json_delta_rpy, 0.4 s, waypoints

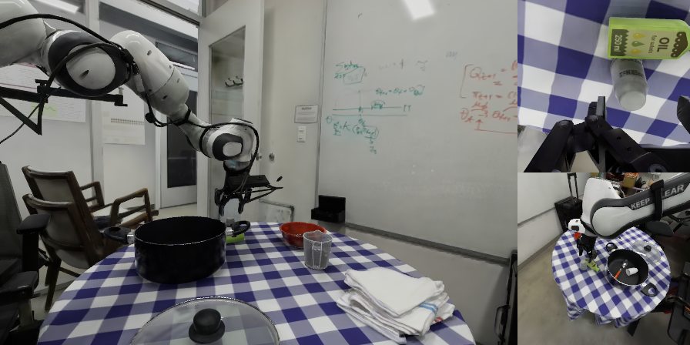R 731 295 94, 0 25 -97, -100 -1 0, 64. Camera 360 -541 338, 50 86 -10, 87 -50 3

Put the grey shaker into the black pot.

{"arm": {"position": {"x": 1.6, "y": 3.9, "z": -5.2}, "rotation": {"roll": 0.2, "pitch": 0.2, "yaw": -0.2}}}
